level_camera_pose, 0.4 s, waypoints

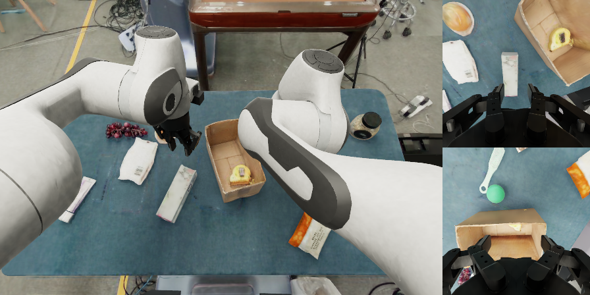R 110 622 273, -16 99 -4, 27 0 -96, 85. L -122 616 273, -2 97 -24, 92 -8 -38, 40. Camera 859, -1 91 41, 100 1 0
R528655318484599496527500404085 L469654318498597476592492462040

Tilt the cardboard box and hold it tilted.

R525657322483598495528500404085 L484662336505594467600498509041
